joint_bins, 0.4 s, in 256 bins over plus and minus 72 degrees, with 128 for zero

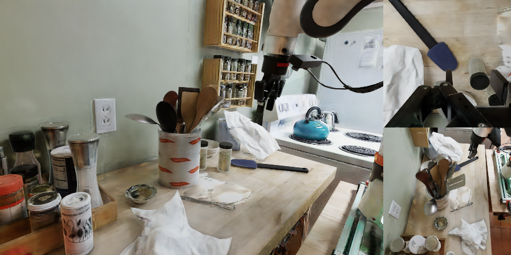R joints 12 -41 2 -161 -8 128 22, 347 61 249, 14 -10 -99, 8 99 -9, 54. Camera 47 725 338, 67 -71 -23, -72 -69 5

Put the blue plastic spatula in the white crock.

130 161 105 132 121 140 74 155
